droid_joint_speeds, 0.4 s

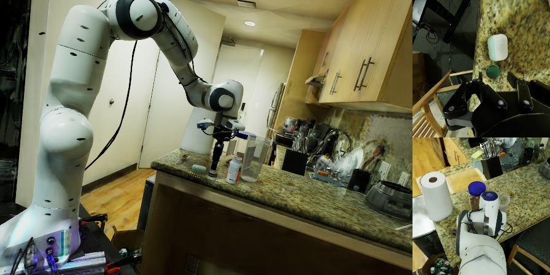R joints -11 5 6 -121 -1 126 47, 555 -50 45, 0 -1 -100, 80 60 -1, 61. Camera -206 -666 345, 72 66 -19, 69 -69 22

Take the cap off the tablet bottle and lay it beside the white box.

[0.00, -0.46, -0.02, -0.32, 0.05, -0.14, -0.05, 0.32]
